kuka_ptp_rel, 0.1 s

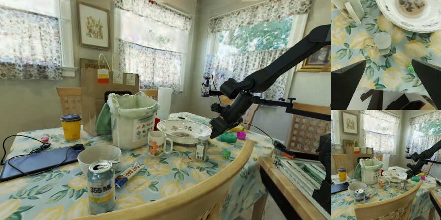R joints -54 91 49 -22 -7 -17, 226 -273 138, 36 -28 -89, -58 -81 2, 86. Camera 365 348 356, 14 -97 -21, -99 -16 7

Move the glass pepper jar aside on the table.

PTP_REL {A1 0.04, A2 2.63, A3 3.00, A4 -1.61, A5 -1.40, A6 -3.94}
GRIP(86.0)
